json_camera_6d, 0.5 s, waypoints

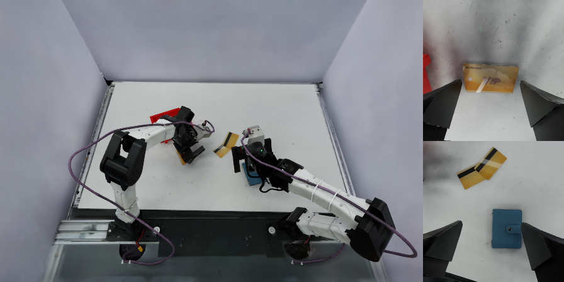R 142 65 910, -20 -32 93, 96 -23 13, 95. L -115 51 1047, 27 38 88, 50 73 -47, 93. Camera 946, 0 -51 -86
{"right": {"position": [0.142, 0.065, 0.910], "rotation": [-0.173, -0.919, -0.355, 0.965, -0.230, 0.126], "gripper": 0.095}, "left": {"position": [-0.115, 0.051, 1.047], "rotation": [0.824, -0.566, -0.015, 0.495, 0.733, -0.466], "gripper": 0.093}}

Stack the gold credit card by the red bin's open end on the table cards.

{"right": {"position": [0.142, 0.066, 0.910], "rotation": [-0.173, -0.919, -0.355, 0.965, -0.231, 0.127], "gripper": 0.095}, "left": {"position": [-0.125, -0.027, 0.965], "rotation": [0.374, -0.923, 0.091, 0.912, 0.348, -0.218], "gripper": 0.070}}
